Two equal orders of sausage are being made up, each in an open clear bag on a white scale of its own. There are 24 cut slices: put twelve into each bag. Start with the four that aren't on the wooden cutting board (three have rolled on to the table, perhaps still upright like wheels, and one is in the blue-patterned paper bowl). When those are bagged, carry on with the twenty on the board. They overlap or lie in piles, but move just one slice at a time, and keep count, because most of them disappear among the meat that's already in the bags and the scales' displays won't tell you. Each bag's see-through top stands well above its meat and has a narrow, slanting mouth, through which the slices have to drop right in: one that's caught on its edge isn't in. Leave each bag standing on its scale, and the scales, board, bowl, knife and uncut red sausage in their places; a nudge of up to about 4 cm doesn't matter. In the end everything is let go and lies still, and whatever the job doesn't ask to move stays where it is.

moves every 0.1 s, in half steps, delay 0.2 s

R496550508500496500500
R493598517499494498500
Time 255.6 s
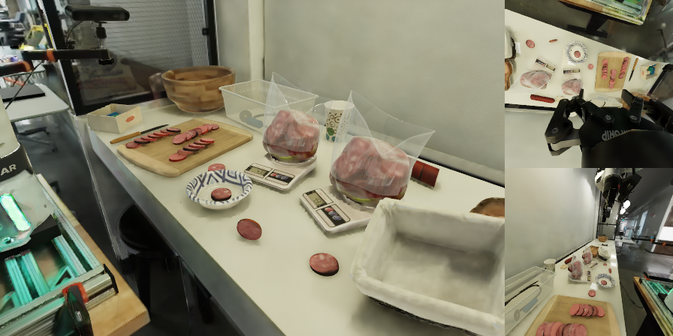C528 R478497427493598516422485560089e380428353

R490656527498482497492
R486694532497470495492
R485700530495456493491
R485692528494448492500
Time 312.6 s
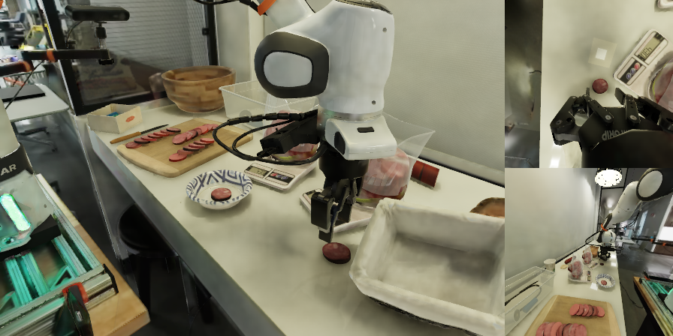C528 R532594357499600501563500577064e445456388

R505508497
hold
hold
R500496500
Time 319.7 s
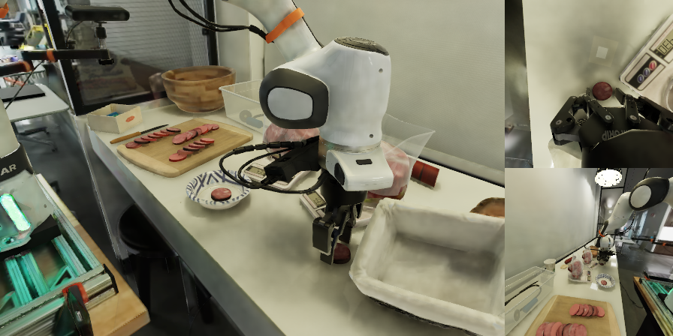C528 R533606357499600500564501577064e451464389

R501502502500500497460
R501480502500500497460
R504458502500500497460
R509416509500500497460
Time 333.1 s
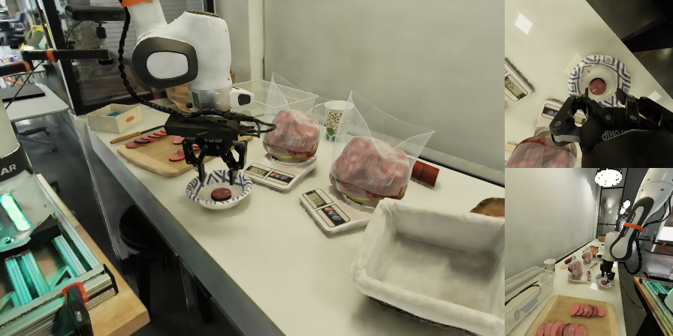C528 R476598406498600500402499521069e421437387

R516538506
R517528507
R517522507
R517518507
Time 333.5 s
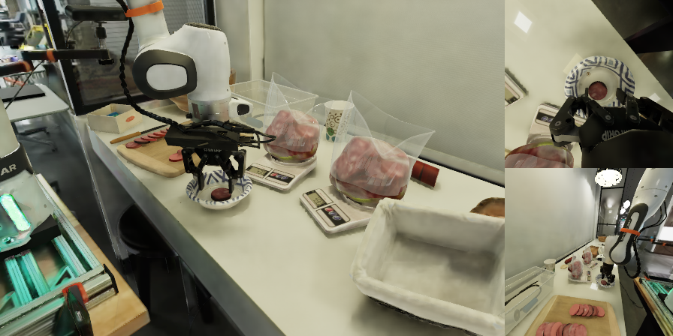C528 R475603406498600499402499520069e425440389

R516516506
R512516504
R508512501
R506508501
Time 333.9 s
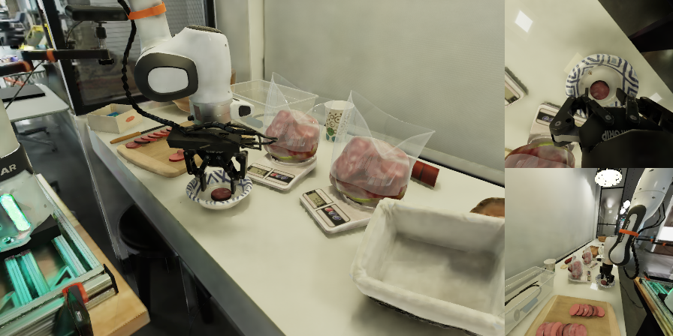C528 R477604406500600500402500520069e426441389

hold
hold
R498496501
R497496500
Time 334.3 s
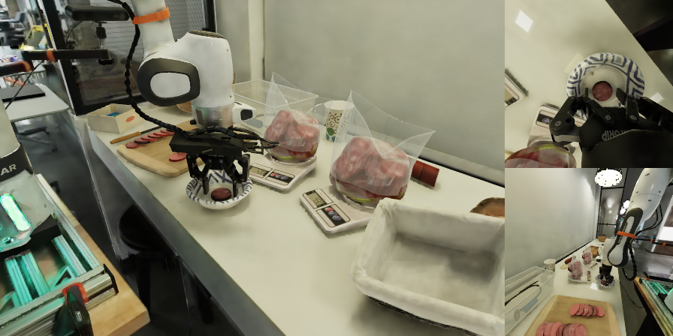C528 R478606407500600500402500520069e428442390

R497496500
R497496500
R497496500
R497496500
R497496500
R497496500
R497496500
R497496500
R497496500
R497496500
R497496500
R496498498
R496498498
R496500498
hold
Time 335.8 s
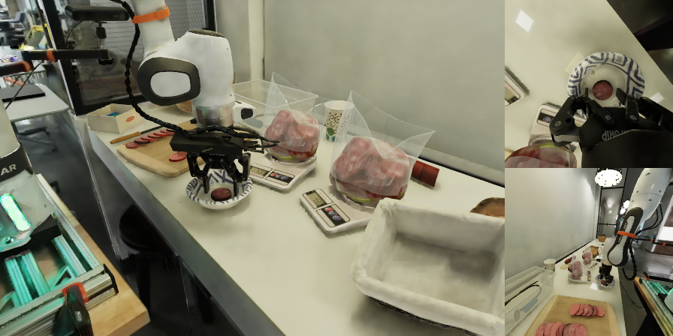C528 R478605407500600500402500520069e428442390

hold
hold
hold
R500500500498498501460
R500500500498498501460
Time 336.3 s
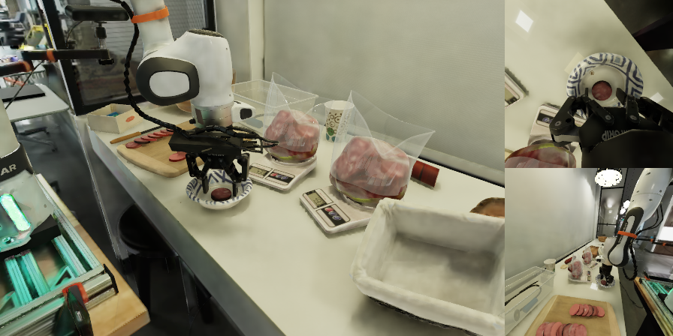C528 R477605407500600500402500520069e428442390

R500484500498498501460
R500466500498500501460
R517432496498500501460
R529400492498500501460
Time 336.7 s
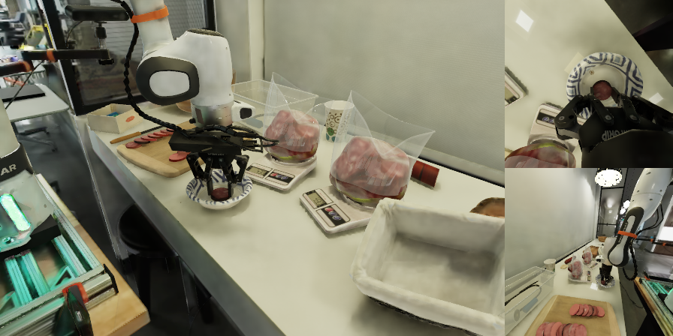C528 R477605407500600500402500520047e426441389

R552394488500502500460
R573400485
R570426485
R561452486
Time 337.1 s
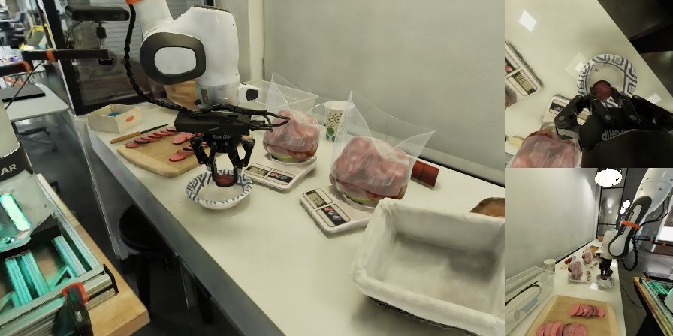C528 R482593406500600500402500518047e419436385

R539480490
R523496491
R514504492
R513506494
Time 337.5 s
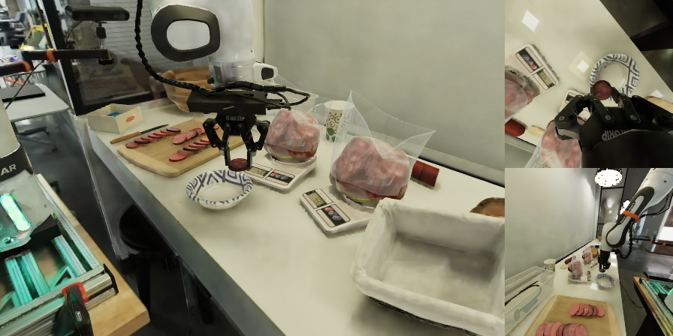C528 R489585405501600502402501520047e415433381

R514506492
R514506492
R514506492
R511506495
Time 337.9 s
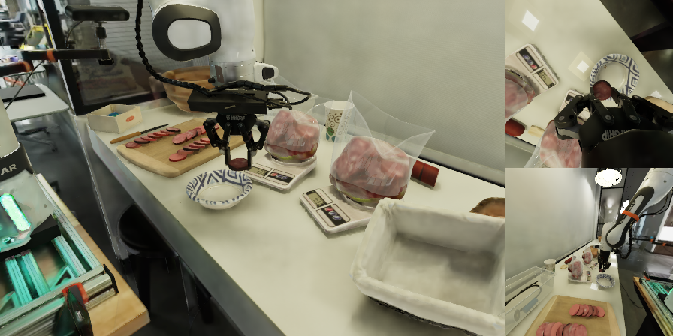C528 R489585405501600502402500519047e415433381

R508506497
R503506500
R501504502
hold
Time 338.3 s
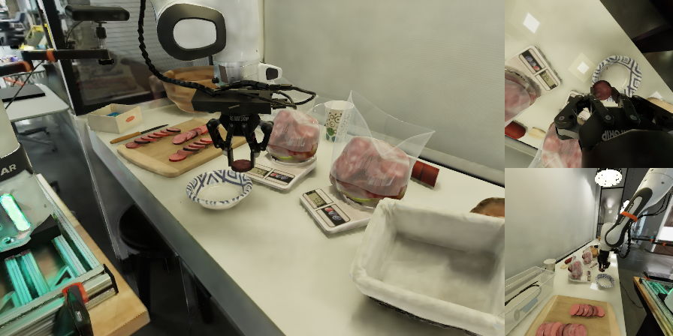C528 R491585404500600500402500520047e416434381

hold
R500498503
R497498502
R497498502
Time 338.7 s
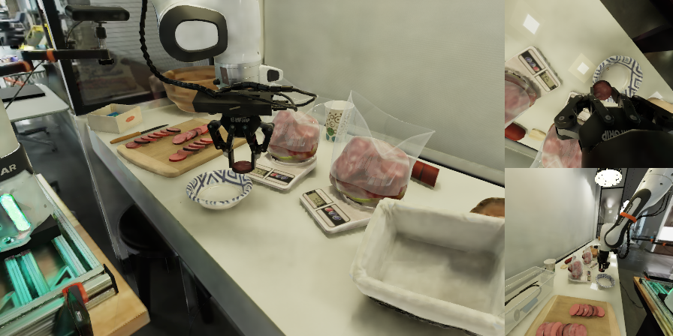C528 R491586404500600500402500520047e417434382

R497498502
R497498502
R497498502
R497498502
R497498502
R497498502
R497498502
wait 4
R539456492
R577416485
R624368474501504502490
R654338462500508503490
R661336457498510501490
R655348459498510501490
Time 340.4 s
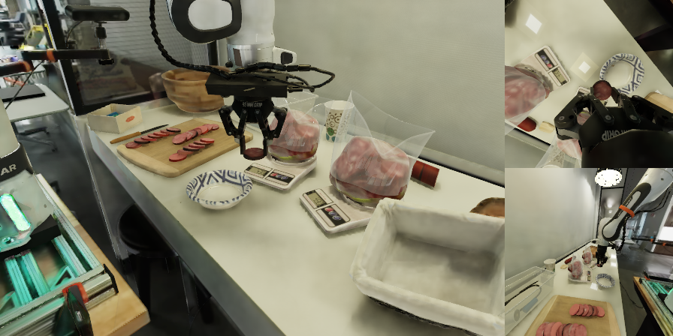C528 R501575403500600501402500521047e415433379

R646370463497510502490
R642384468496510505490
R655408469496510505490
R670430471496510505490
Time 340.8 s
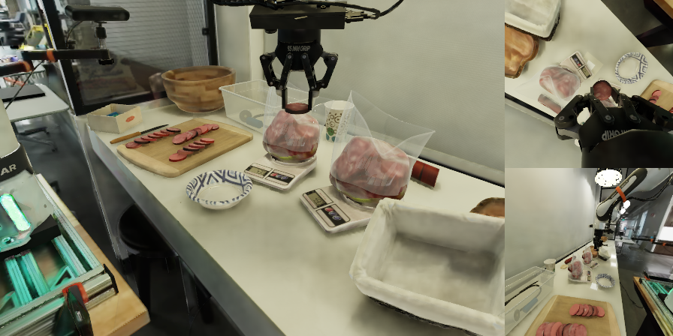C528 R521549398502600502404501529047e415432376

R690482471496510505490
R704528473497508507490
R693584479499504506490
R675626484499498506490
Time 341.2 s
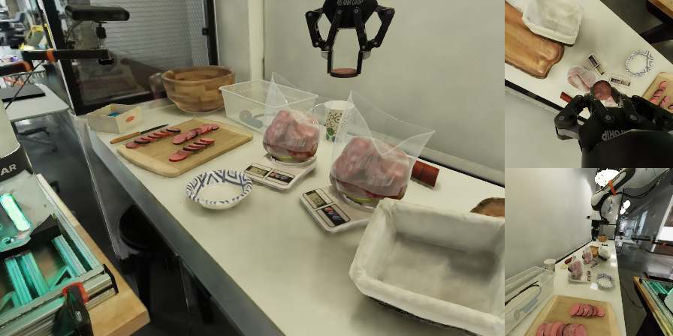C528 R539534392502600501406502535047e422436378

R624644496499494506490
R578644506501492504490
R536616516502492503490
R512586521504492499490
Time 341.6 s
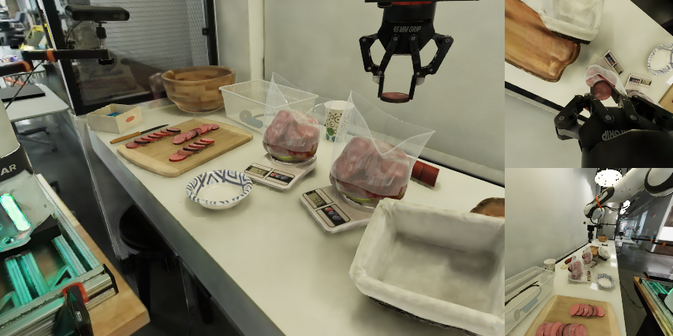C528 R561547387501600498408501540047e443452383

R508542519506492498490
R506514515506494498490
R506506513506494498514
R507506510506494498512
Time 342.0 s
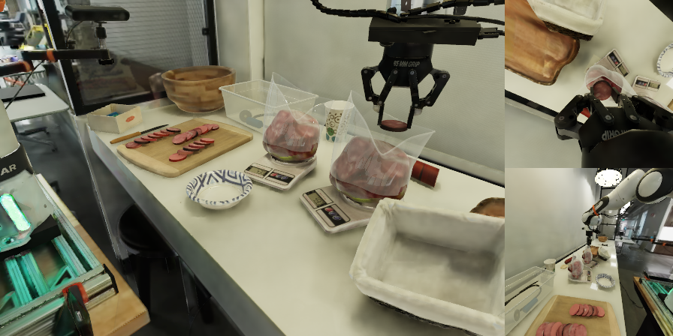C528 R563558388499600497408500539047e448458384

R505510511506494498512
R505512511504494499505
R504516509504494499500
R504516509504494499500
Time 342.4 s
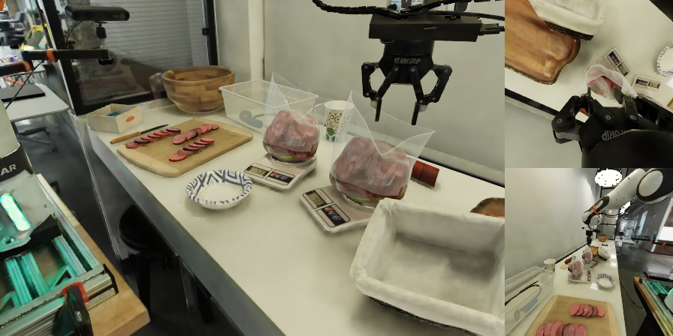C528 R563557388499600498408500539059e448458384

R504516509504494499500
R505516507
R504514502
R504512499
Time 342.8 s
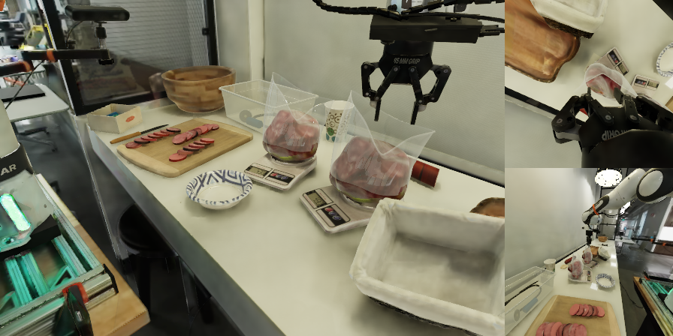C528 R563557389499600500407500537059e448458384

R504506499
hold
hold
R502496499
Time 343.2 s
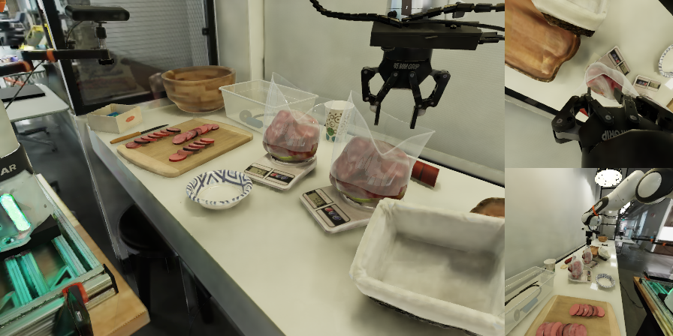C528 R563559390500600500407500536059e448459384

R500496500
R500496500
R500496500
R500496500
R500496500
R500496500
R500496500
R501496502
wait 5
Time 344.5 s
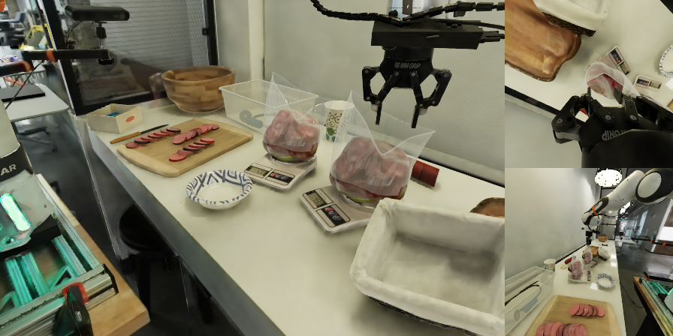C528 R564559390500600500407500536059e448459384

R492452503
R489402505
R457374523
R428362536
R372402568495502503500
R323450593493504505500
